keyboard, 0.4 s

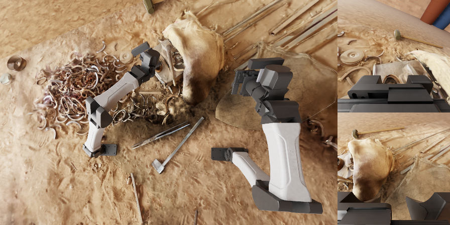R 261 584 205, 0 69 73, 100 -1 0, 74. L -160 717 432, -9 49 87, 93 -28 26, 21. Camera 794, -11 98 15, 99 11 0

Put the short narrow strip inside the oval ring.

L> d3 r19 s2 k1 x1
